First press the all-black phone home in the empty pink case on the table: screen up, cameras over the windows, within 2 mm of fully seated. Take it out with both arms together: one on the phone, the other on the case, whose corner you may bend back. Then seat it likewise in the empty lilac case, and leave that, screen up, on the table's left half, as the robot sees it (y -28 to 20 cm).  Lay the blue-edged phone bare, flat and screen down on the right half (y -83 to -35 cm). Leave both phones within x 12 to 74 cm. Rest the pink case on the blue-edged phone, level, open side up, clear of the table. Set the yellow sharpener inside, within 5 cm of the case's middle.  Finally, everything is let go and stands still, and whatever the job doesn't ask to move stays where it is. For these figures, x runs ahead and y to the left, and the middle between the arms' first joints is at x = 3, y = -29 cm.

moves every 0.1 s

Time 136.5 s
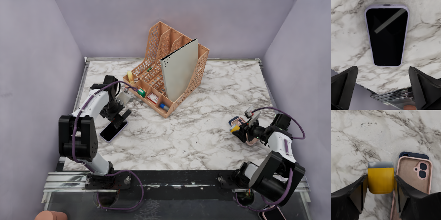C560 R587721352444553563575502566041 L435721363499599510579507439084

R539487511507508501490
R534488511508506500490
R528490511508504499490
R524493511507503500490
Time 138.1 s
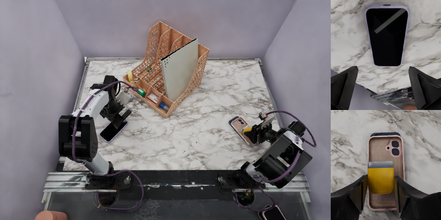C560 R603725352455552573585501552041 L435721363499599510579507439084

R503497508506498500490
R503497508506498500490
R503497508506498501490
R502497506505498501490
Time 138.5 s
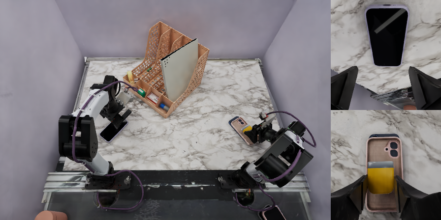C560 R603725353454550573585500553041 L435721363499599510579507439084

R502497505504498500490
R501496504503499499490
R501496503
R501497502
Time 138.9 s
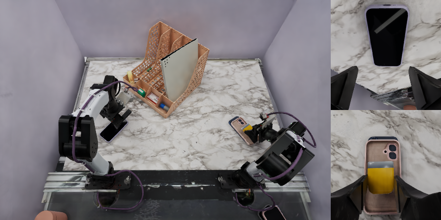C560 R604724354454548574584498554041 L435721363499599510579507439084

R501498501
R501498500
R501498500
R501498500
hold
R501498500
hold
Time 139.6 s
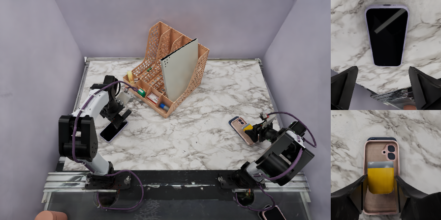C560 R604724354454548575584497554041 L435721363499599510579507439084

hold
hold
hold
hold
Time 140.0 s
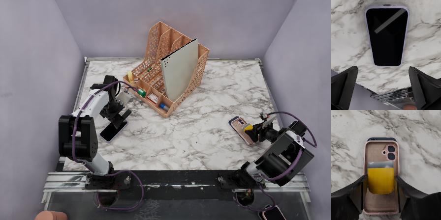C560 R604724354454548575584497554041 L435721363499599510579507439084

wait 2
R499505500
R498509500
R498510500
R498513499
R496516498
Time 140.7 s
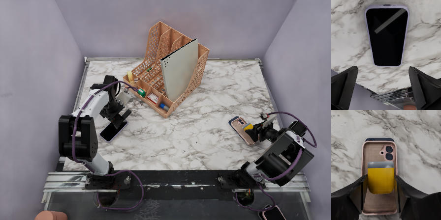C560 R605724355455547576584495553041 L435721363499599510579507439084

R495517497498500502490
R495519497497500502490
R495519496497500502490
R495519496497500502490
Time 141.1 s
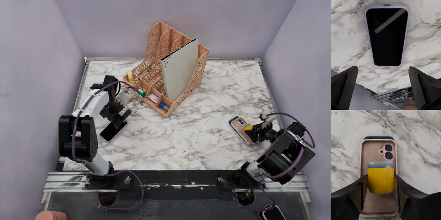C560 R605726355455547576585495553041 L435721363499599510579507439084

R494516496497500502490
R495514496498500502490
R495512496498500502515
R494511496497500502515
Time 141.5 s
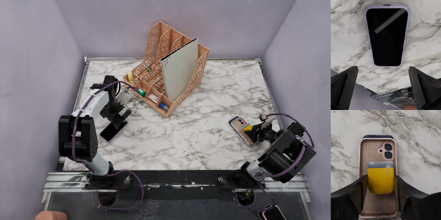C560 R605727355455547576585495553048 L435721363499599510579507439084

R494511495497500502513
R493511495497500502500
R494510495497500502500
R496507497
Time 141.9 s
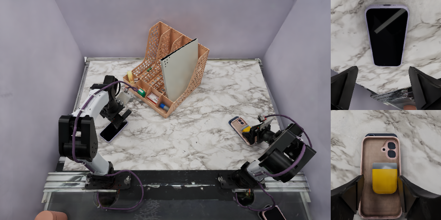C560 R604729355454547575585497553055 L435721363499599510579507439084

R499503499
R500502499
hold
R500502499
hold
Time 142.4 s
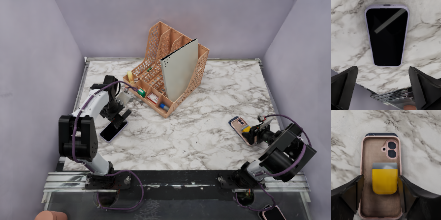C560 R604729355454548575585497553055 L435721363499599510579507439084

hold
R500495499
R500488499
R500482499
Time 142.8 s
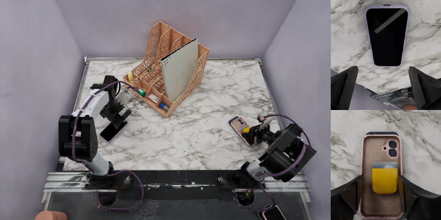C560 R603729354454548574585499553055 L435721363499599510579507439084

R501476500
R503472503
R504471503
R503471503502500499530
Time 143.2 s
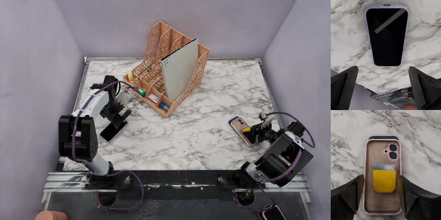C560 R603724354454549574585499553059 L435721363499599510579507439084

R502471502502500499530
R502477502502500499523
R502482502
R502487502
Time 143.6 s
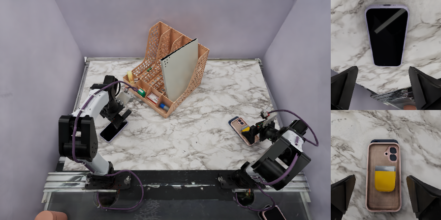C560 R603720353454549574585500553085 L435721363499599510579507439084

R503489503
R504488504503500498500
R505488504503500498500
R505489504503500498500
